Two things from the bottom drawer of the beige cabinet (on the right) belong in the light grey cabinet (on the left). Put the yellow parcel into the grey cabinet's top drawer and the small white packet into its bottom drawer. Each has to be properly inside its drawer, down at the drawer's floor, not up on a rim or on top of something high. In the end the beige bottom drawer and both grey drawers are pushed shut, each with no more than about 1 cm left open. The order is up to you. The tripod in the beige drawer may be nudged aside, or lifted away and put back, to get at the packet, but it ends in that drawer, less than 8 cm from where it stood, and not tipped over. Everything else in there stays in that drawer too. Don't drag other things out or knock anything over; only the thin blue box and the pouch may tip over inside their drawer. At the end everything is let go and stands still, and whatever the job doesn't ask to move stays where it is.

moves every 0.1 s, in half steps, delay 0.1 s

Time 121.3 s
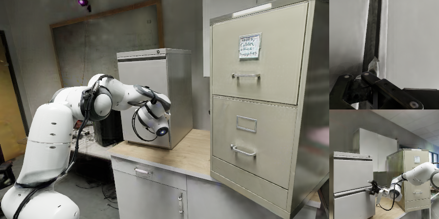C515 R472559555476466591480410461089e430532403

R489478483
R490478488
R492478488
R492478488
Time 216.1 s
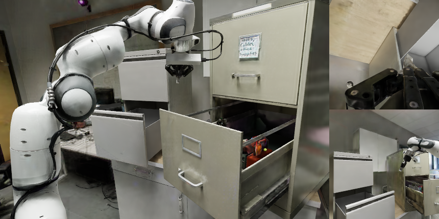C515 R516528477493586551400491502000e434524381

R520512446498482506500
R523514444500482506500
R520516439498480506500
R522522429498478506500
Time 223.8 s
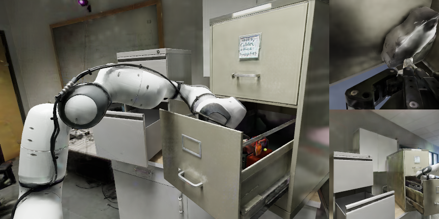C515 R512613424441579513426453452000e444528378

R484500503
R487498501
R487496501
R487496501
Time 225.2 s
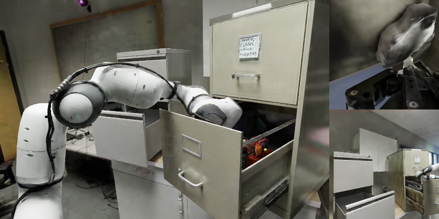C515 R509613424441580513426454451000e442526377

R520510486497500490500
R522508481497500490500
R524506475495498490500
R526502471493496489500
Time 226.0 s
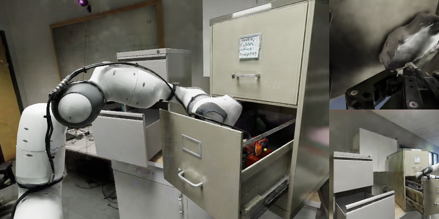C515 R516616419450586507422459453000e441526376

R535496468491494490500
R537494469493494491500
R532482482496494492500
R528468493
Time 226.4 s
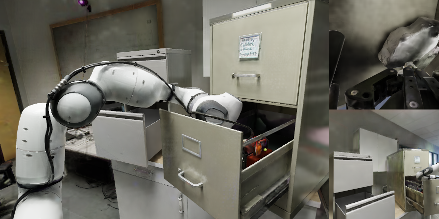C515 R520615414455589501421460453000e441526376

R527450497494508498500
R527434497488518498500
R520438492481532499500
R515450493475542499500
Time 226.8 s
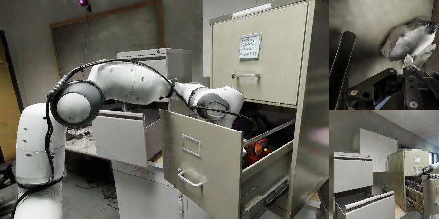C515 R524610414459591501417463457000e441526376

R510468491473548498500
R505480491471550498500
R502484490470550500500
R503486491471552498500
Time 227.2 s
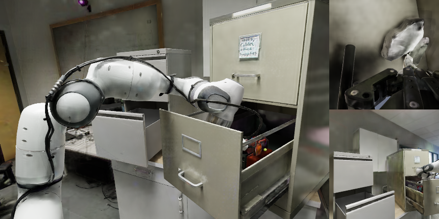C515 R526606413461592500410462478000e441526376

R503486491471552498500
R506486489472552496500
R506486489472552496500
R508486490472552496500
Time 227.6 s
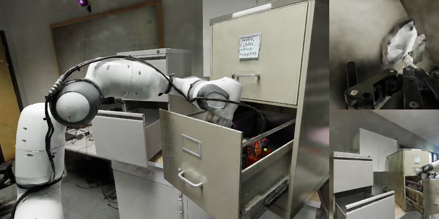C515 R527605412463593497407464509000e440525377

R507486492472552496500
R507488492470552495500
R507488492470552495500
R508488490470552495500
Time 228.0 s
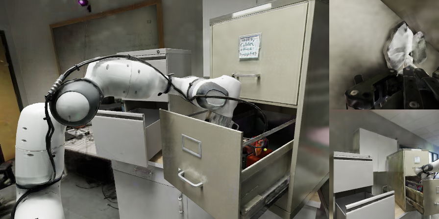C515 R528604411466594494412470536000e440525377

R505490493477538498500
R504492495485524501500
R501494496490514503500
R501494496492508504500
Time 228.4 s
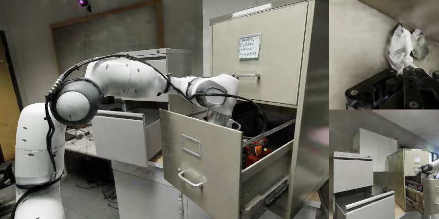C515 R529603410467594491418476552000e440525377

R500494496494506504500
R500494496494506504500
R501496496495504502500
hold
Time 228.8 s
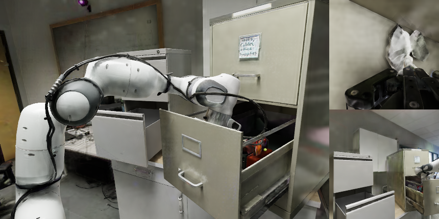C515 R529602410467594491420477555000e440525378

hold
hold
hold
hold
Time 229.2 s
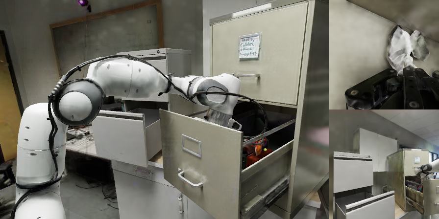C515 R529602410466593490420477556000e441526378

hold
hold
hold
R496506499495512502540
R494512498488526504540
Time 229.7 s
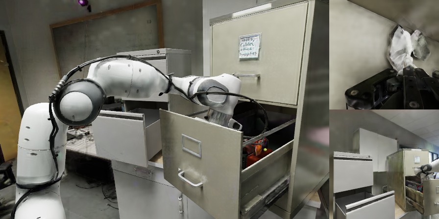C515 R529603410466593490421477557001e441526379

R496518499483536504540
R497522501481542506540
R500528504485532505534
R500530506492520504525
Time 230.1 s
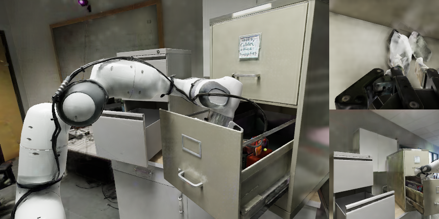C515 R528605409462592488431481570033e443527380

R500532506497510501516
R500532506500506500507
R500532506
R498536506
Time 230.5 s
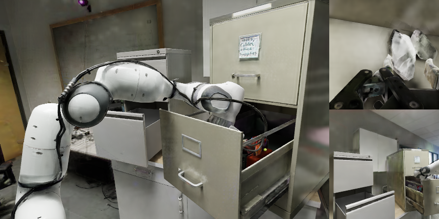C515 R528608408460590486436483575054e444529381

R499530508
R499530508505502498500
R499530508505502498500
R502528507506502496500
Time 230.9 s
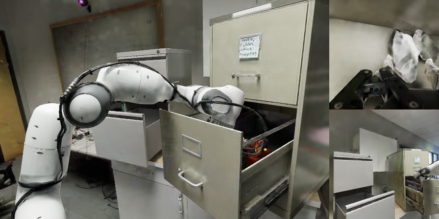C515 R528611408459590485436483575054e445529381

R502530507506502496500
R501532509506502496500
R499530508505502498500
R499526508505502498500
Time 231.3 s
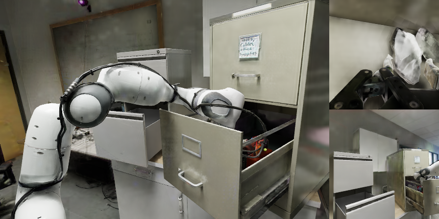C515 R527613408459590485436483575054e445529382

R501520509506502496500
R503516510506502496500
R501514509506502496500
R501514509506502496500
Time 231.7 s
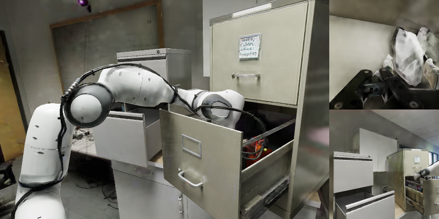C515 R528615408459590485436484575054e445529382

R499512508505502498500
R495506507507502498500
R495500507
R495496502
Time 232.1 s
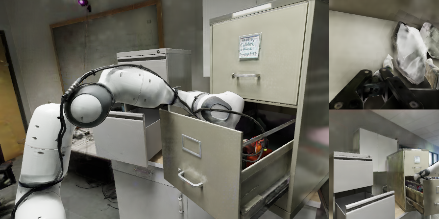C515 R528617409460591487436483575054e445529382

R496494500
R496494500
R498496499
hold
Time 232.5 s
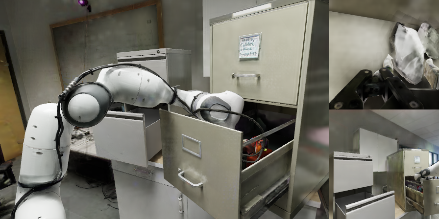C515 R528616409461591488437482575054e444528381

hold
hold
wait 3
R502502501499500502460
R502502501499500502460
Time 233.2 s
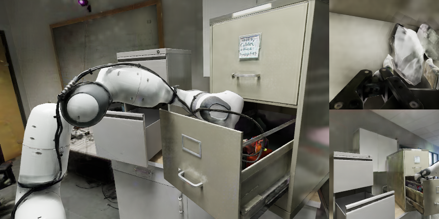C515 R527616409461591488437482575053e444528381

R502502501499500502460
R502502501499500502460
R502502501499500502467
R502502501499500502469
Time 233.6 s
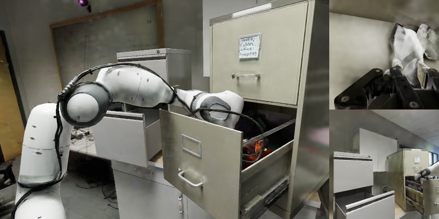C515 R527616409461591489437482575031e444528381

R502502501499500502469
R502502501499500502469
hold
hold
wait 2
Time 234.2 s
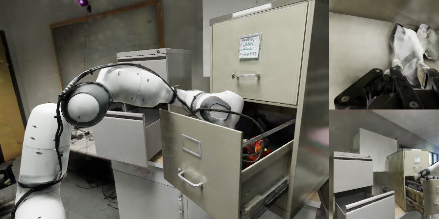C515 R527616409460591488437482575031e444528381

R502492501
R502482501
R506462502
R509444503
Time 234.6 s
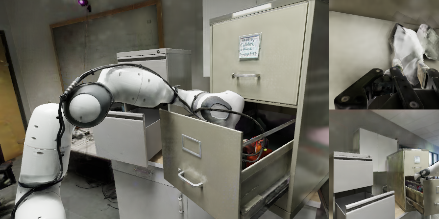C515 R528616409460591488437482575031e445529382

R514422507
R518408509
R515428506
R511452500
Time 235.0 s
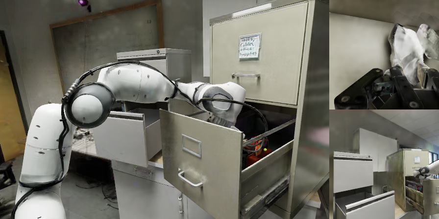C515 R529607411460591488437481575031e446530382

R506476496
R502488494
R500490494
R498488493
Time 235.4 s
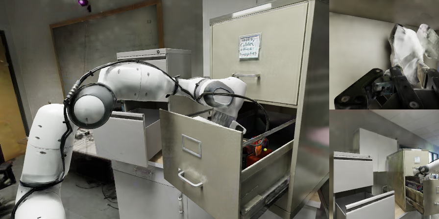C515 R530604412460591488436482575031e447530383

R498486493
R498488495
R497492497
R496496499
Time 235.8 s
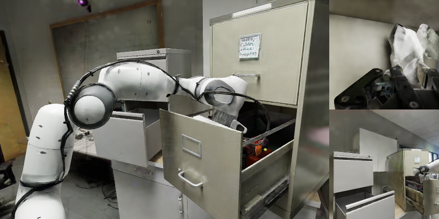C515 R531603411460591488437482575031e447530383

R496498499
R496498499
R496498499
R496498499
R496498499
R496500499
hold
R496502499
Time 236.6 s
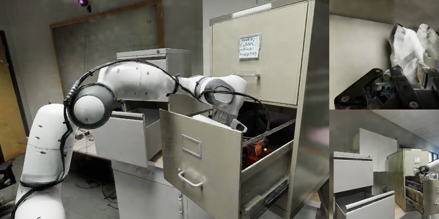C515 R531602411460591488437482575031e447530382

R496502499
R496502499
hold
hold
hold
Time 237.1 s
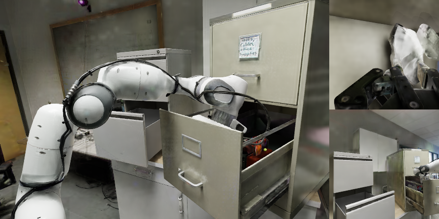C515 R530602411459591488437481575031e447530382

hold
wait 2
R518456509504504489490
R532410516510510478490
R544368525517516470490
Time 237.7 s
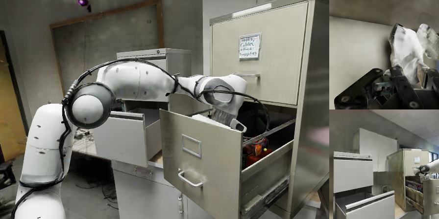C515 R531601411461591489437482575031e446529382

R550342527521520467490
R546336530525520469490
R542340531524518470490
R534346534524516475490
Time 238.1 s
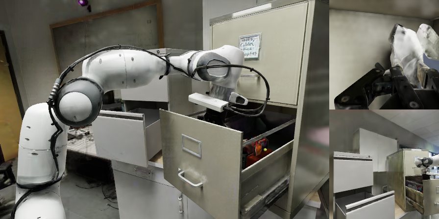C515 R536578414477597501439485578031e442526378

R528348538524514477490
R515354551522510481490
R502358563521508482490
R487390574518506487490
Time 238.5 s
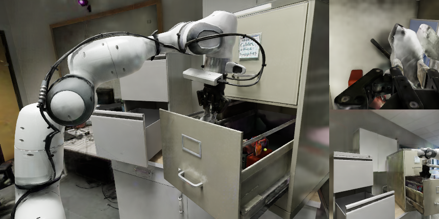C515 R539555419491599514442483579031e439525376

R478418582512502492490
R470442587508500495490
R476466570
R471482572
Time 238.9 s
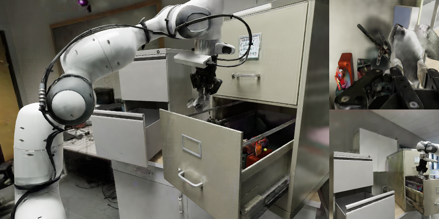C515 R536542428497598521441481578031e439525377

R468492575503500503490
R460494585
R467496571
R466500575501498503490
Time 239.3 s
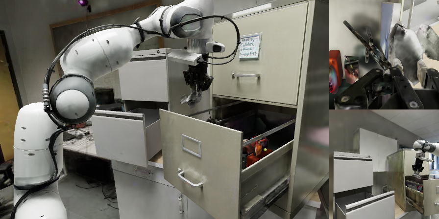C515 R529540440496597522440480578031e437525379

R465506577
R462512584501498503490
R472512571
R473520571499500502490
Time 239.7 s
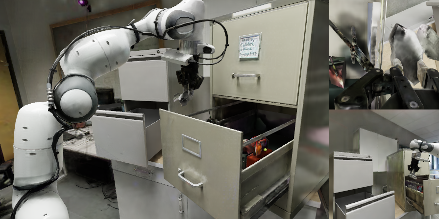C515 R522540450494597522438479576031e436525381

R473526573499500504490
R469532582497500503490
R478528571
R478532575497500501490
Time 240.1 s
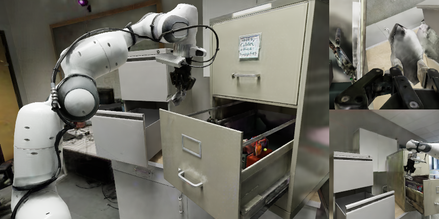C515 R515542460491597522438478575031e435525383

R477536574496500500490
R472540581495500502490
R481536568
R480538570496500500490
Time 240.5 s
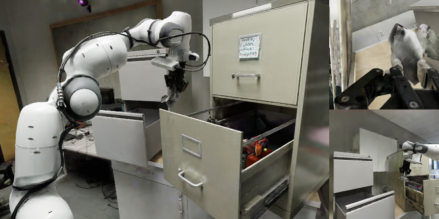C515 R509545469488597520437477574030e434526386

R478540571496500500490
R471544577495500502490
R479538567
R477542568496500500490
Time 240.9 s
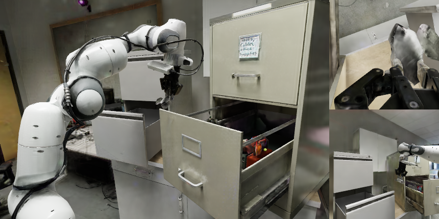C515 R502550478486597518436477573030e434527390

R474544569493500502490
R468548575493500502490
R478540564
R477542566496502500490
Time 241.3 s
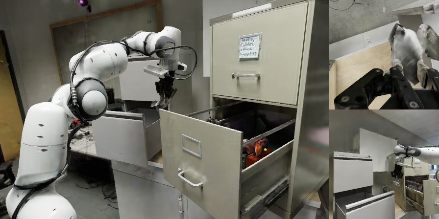C515 R495555487483597515435477573030e434528394

R475544567496502500490
R467548571495502502490
R474542563
R472546564495502502490
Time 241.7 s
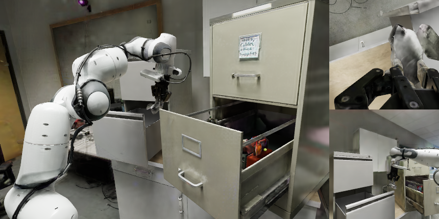C515 R488560495480597513435477572030e433530397

R467548565495502502490
R462552569494502504490
R471544562
R468548563497502503490
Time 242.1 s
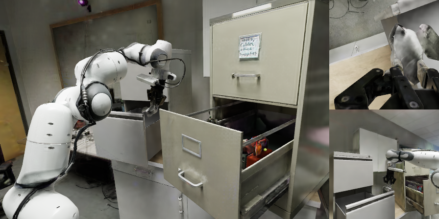C515 R481566501478597509435478573030e433532401

R464550563496502505490
R456556567496502505490
R465548560496504505490
R463552559496504505490
